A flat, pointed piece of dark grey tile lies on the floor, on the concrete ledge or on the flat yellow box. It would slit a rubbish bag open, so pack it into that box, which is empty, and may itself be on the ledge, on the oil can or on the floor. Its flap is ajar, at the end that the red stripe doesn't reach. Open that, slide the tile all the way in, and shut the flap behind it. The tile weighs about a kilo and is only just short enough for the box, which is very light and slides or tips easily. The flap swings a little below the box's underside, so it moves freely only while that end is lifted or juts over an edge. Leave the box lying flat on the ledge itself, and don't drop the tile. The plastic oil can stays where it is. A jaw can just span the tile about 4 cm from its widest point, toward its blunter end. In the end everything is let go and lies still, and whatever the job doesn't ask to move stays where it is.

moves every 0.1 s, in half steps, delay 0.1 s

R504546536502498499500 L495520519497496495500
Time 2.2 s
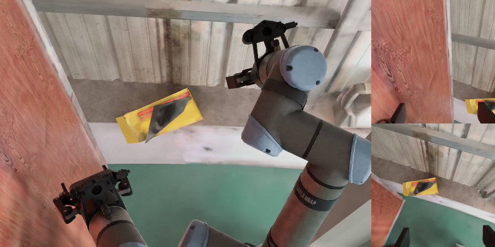C567 R542754387486589544595500530088 L449754328457558569588512545088

R504546536 L501528539499492496500
R506590569503498497500 L503556579498484489500
R506620594505498495500 L507578615499478487500
R508650617506496493500 L511596641498474483500
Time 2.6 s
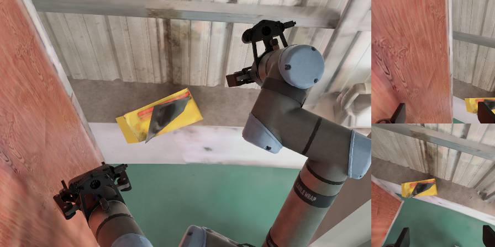C567 R543759392486589544595500531088 L449758332457560567587510548088

R509672634508496494500 L514608656498470481500
R509684640508496494500 L514614662496470481500
R510690644508494494500 L512618663497468479500
R510692644508494492500 L510620663497468479500
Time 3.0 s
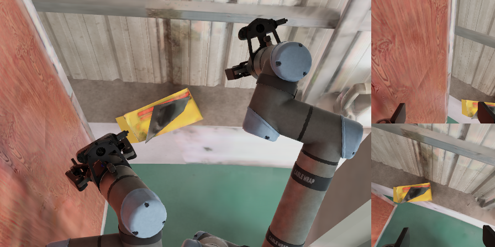C567 R544779408488588546595496532088 L450770350454564561582504558088

R510692646508494492500 L510622663497468479500
R511694649508494492500 L510622663497468479500
R510694646508496492500 L510626661495466478500
R510694644508496492500 L511628657495466478500
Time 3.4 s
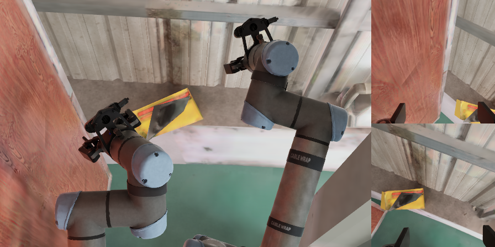C567 R546804428490586549594491534088 L451786372452570553572497569088

R506696635508494492500 L514630654495464476500
R502696628511492490500 L517634650495464476500
R495698612514490487500 L520640645496462474500
R490698600516490485500 L524646640496460474500
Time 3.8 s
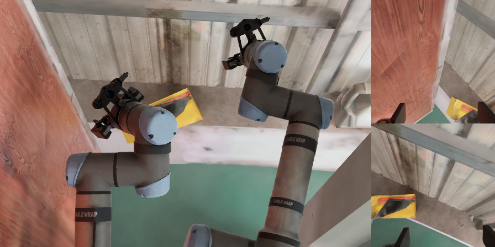C567 R547825443492585552593487536088 L452800388452575545562492578088

R483700580519488482500 L527652634496458472500
R476700566522486479500 L532656629495458472500
R468702548525484475500 L536664624495456470500
R461702532527482474500 L539670619495454470500
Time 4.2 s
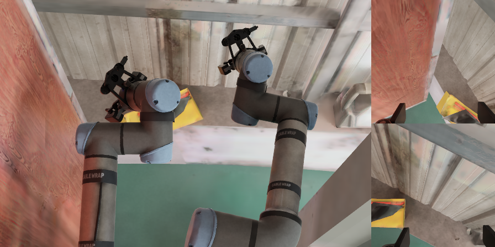C567 R545849454495581558589478539088 L455818405454581536547488588088

R454704513530480470500 L544676614495452468500
R447704497532478469500 L548682608494452468500
R439704479535476465500 L548684606494452468500
R433704463538474462500 L551686603494450466500
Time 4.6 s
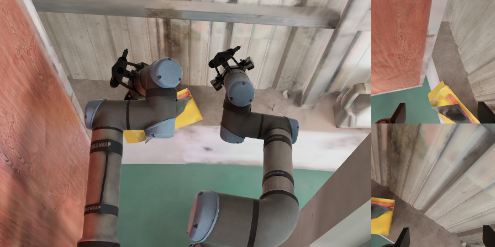C567 R540874457499574567583463542088 L460839419459588525527485595088

R427706445541472460500 L551688603494450466500
R422706434543470457500 L551688603494450466500
R418706422545470458500 L552690601494450468500
R415706418546470456500 L552690601494452468500
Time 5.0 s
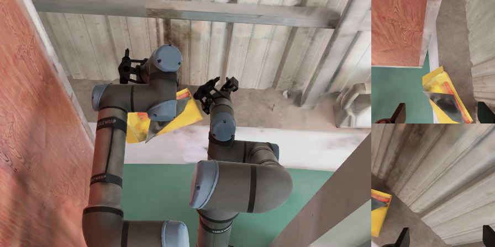C567 R531902452502560580568440543088 L467864433469594515502485599088

R414704415546470456500 L554690598493454469500
R410706414546468456500 L555690596495456470500
R407704418546468454500 L558690592495458472500
R404700421548468454500 L560692591496460474500
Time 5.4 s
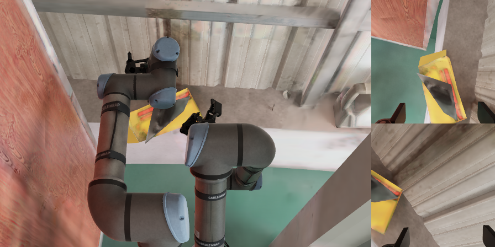C567 R522924444501545589552424538088 L473884443478597508484489598088

R400694428548470456500 L564692585495462476500
R397690432548470456500 L566694582495466476500
R391686440548470456500 L571694579497468479500
R387680448546470456500 L574694576496470481500
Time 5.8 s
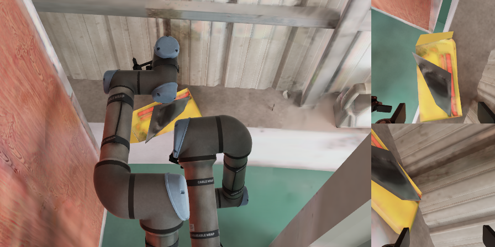C567 R508950436494525597529408525088 L481910455489599503466494594088

R381676455546470456500 L575694574496472481500
R378674460546470456500 L575696574496474481500
R397646467540474462500 L563666561497478485500
R414618473532480469500 L554636550499482487500
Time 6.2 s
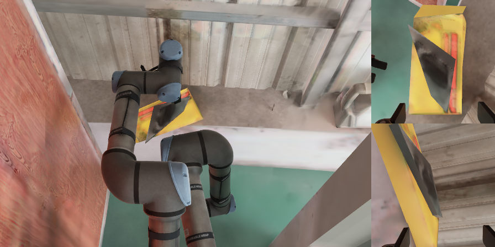C567 R496969432486510599512401511088 L489930463496600501456497590088

R441578479522486479500 L535590533498488491500
R464548487514492487500 L522556520499492496500
R480526491508496494500 L512530511
R491514496 L507516506
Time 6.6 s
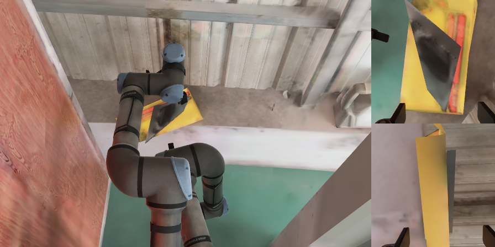C567 R488980429480501598501400501088 L494943467500600500451500587088

R495506497 L503508503
R499504498 L502504500
hold
hold
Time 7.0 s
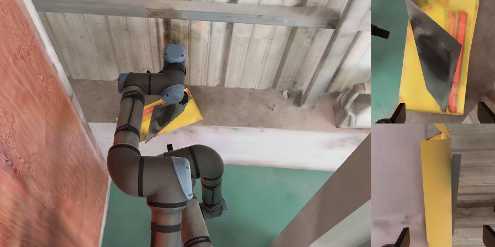C567 R487981429480500598500400500088 L495944468500600500450500587088

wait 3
L502522500
L503546503502502499500
L503570505
L505586505503502497500
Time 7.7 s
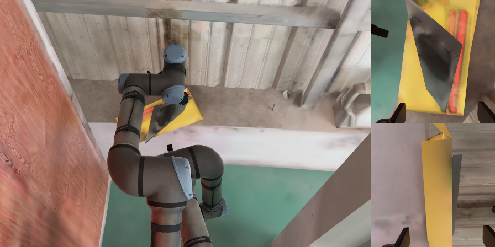C567 R487981428480500598500400500088 L495947468500600500450500587088

L505594505
L505598503503502495500
L503600503
L503600505503502495500
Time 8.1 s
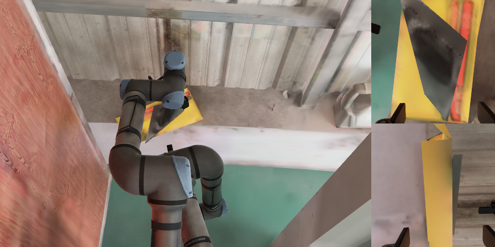C567 R487981428480500598500400500088 L496957469501600501451500587088

L501588504
L501574502
L500552502
L500532502
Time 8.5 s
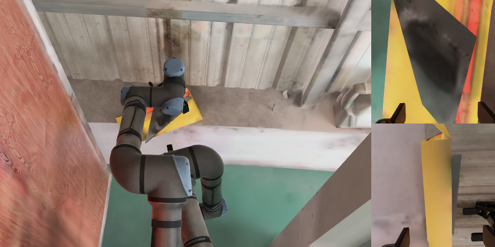C567 R487981428480500598500400500088 L496968469503600502451500587088

L498516501
L498508501
L498504501
hold
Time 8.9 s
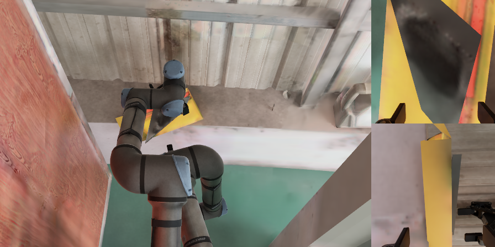C567 R487981429480500598500400500088 L496971469503600502451499587088

hold
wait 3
L496508499
L495516497502500500500
L491526496
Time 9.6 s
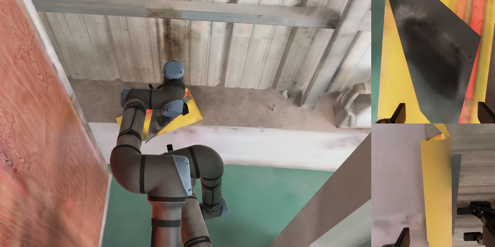C567 R487981429480500598500400500088 L496971469503600503451499587088

L488534491
L484536488501500502500
L481534487
L475528484
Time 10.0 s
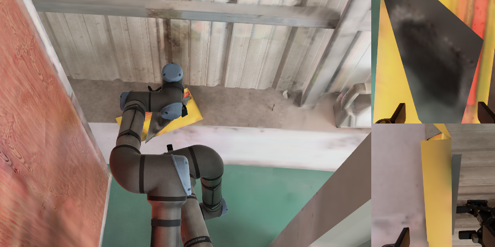C567 R487981429480500598500400500088 L495974469503600504451498587088

L472522481
L470516480
L469510482
L471502485
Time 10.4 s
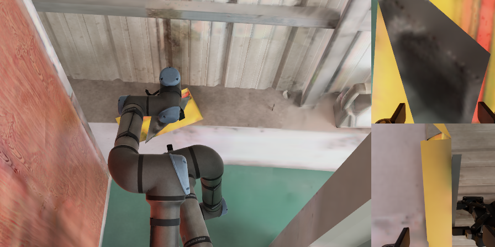C567 R487981429480500598500400500088 L491978466503600504451498587088

L471502485
L478498488
L485494492
L491490494500500500460
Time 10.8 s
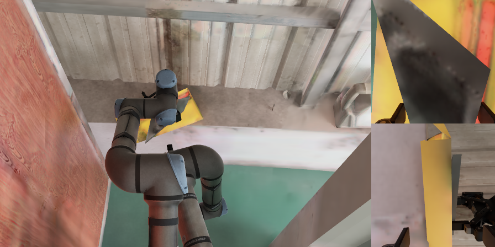C567 R487981429480500598500400500088 L488979465502600504451498587088

L497488497500500500460
L499484498500500500460
L500482500
L500476500500500502460
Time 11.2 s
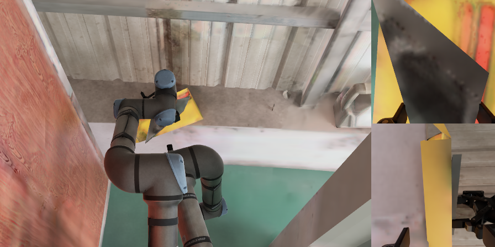C567 R487981429480500598500400500088 L487978464502600504451498587084

L500470502500500502460
L500458502497500503460
L500448502495500503490
L501444502495500503490
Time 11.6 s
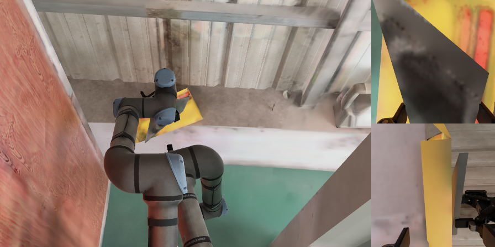C567 R487981429480500598500400500088 L487976464502600502451499587084

L501446504495500503490
L501458504
L503470505
L503478505
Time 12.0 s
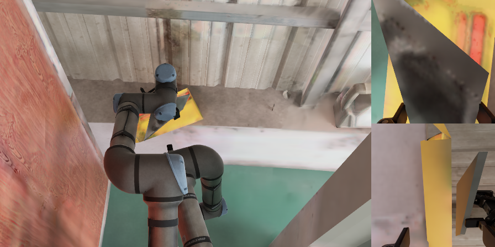C567 R487981429480500598500400500088 L487970464501600500451501587084

L503484505
L501486502
L501488502
L501490502
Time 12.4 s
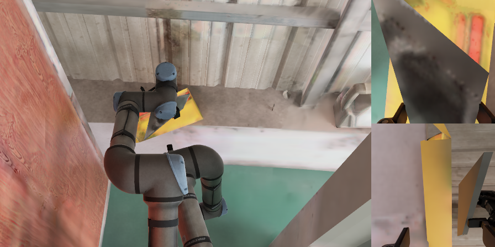C567 R487981429480500598500400500088 L487969464500600500451501587084

L501494502
hold
hold
hold
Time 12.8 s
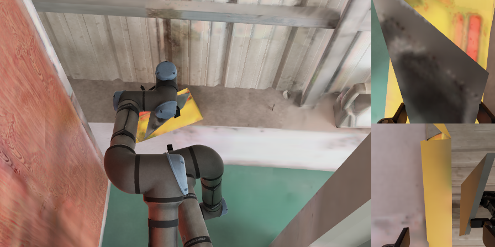C567 R487981429480500598500400500088 L487968464500600500451500587084

hold
L516472492500514500490
L531442483500530500490
L552402472500552500490
L569372463500568502490
L580350458500580502490
L587338455500588502490
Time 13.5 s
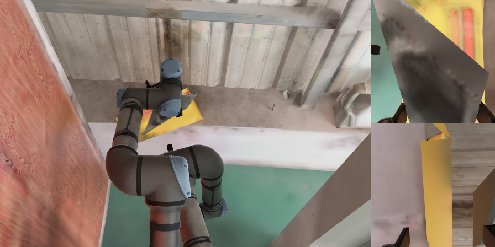C567 R487981429480500598500400500088 L493958462500600500468500595084

L590332452500594500490
L590330450498596500490
R474500496500510500500 L592328450498596500490
R449502490500520500500 L592328450498596500490
